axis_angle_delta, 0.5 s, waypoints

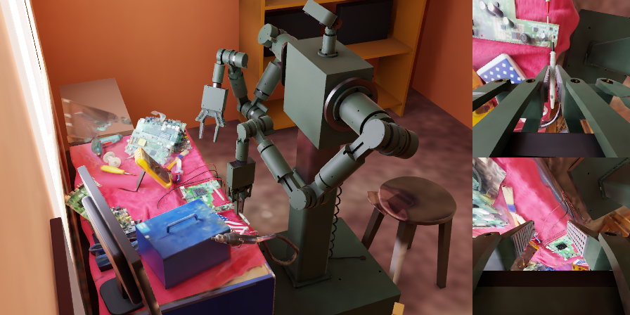R 346 -306 123, 28 25 -93, -76 64 -5, 56. L 349 64 28, 4 -2 -100, -99 -16 -4, 9. Camera 879 1468 1289, -29 -77 -56, -94 35 0

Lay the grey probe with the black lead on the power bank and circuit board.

right position: 0.0 0.0 0.0; rotation: 0.74 -0.61 -0.29 0.1; gripper: 6.0
left position: 1.1 0.2 -0.6; rotation: 0.01 0.03 -1.00 10.7; gripper: 0.0
